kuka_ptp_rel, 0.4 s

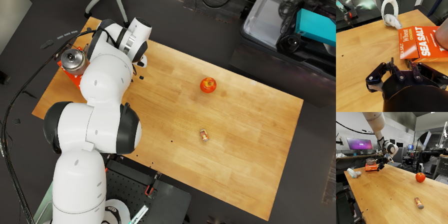R joints 13 54 6 -80 21 100 31, 518 270 38, -62 26 -74, 41 91 -2, 40. Camera 294 -115 990, 21 9 -97, 41 -91 0

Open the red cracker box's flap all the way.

PTP_REL {A1 -1.31, A2 -1.48, A3 -1.10, A4 -2.12, A5 -0.36, A6 -0.23, A7 -2.12}
GRIP(40.0)
